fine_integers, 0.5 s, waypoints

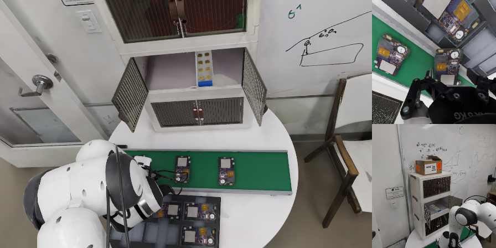R 508 198 76, 23 11 -97, -66 75 -8, 84. Camera 166 -185 1166, 50 20 -84, 14 -98 -15
50798,19842,7577,-10355,26904,264,8374

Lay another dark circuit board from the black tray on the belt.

51030,19838,6374,-10417,26856,83,8320
